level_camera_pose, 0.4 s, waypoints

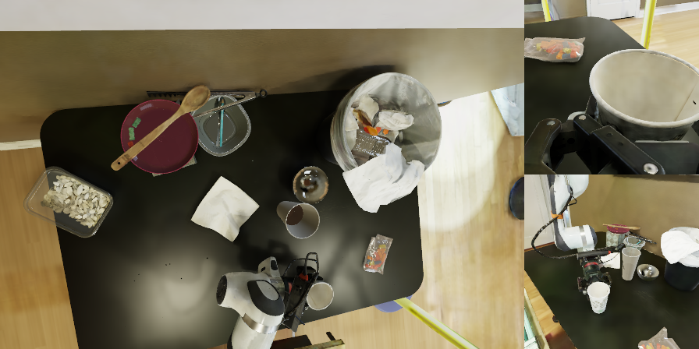R 340 761 -418, 90 34 -28, -30 0 -96, 81. Camera 840, 21 98 -5, 98 -21 0
R585690146590534472470500404081

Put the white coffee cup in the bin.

R585675146590534471470499405081
